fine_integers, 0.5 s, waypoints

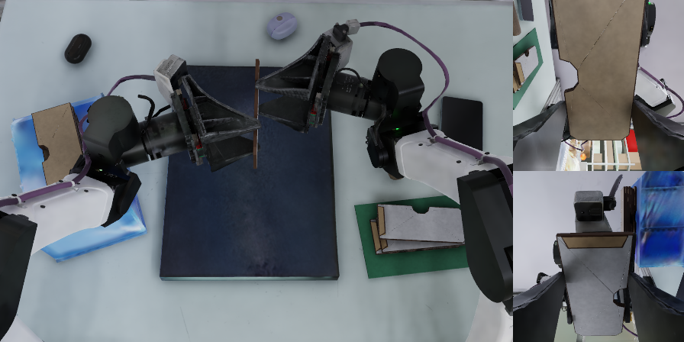R 401 -3 213, 27 96 -2, -4 -1 -100, 62. L 337 19 214, 35 -93 -1, 2 -1 100, 62. Camera -4 2 880, 39 1 -92, 2 -100 0
40099,-304,21290,-15720,2510,-1837,6171,33683,1898,21423,15612,3004,2696,6201

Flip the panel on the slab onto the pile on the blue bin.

40087,-303,21309,-15720,2510,-1837,8428,33683,1898,21423,15612,3004,2696,5048
